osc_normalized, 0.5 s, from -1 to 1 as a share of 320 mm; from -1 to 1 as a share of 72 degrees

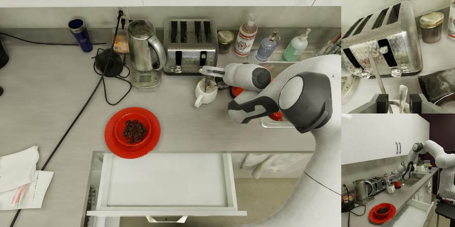R 688 8 357, 63 31 -72, 8 -94 -34, 23. Camera 90 212 1141, 45 1 -89, 0 -100 -1

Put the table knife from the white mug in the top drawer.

[0.023, 0.008, -0.031, 0.002, -0.003, 0.000, 0.33]
